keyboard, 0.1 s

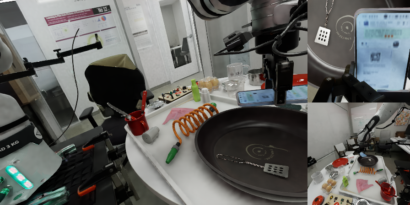R 258 202 360, -2 100 1, 38 0 92, 79. Camera 333, -10 34 93, 96 28 0

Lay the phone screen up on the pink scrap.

> a6 w8 e4 x41
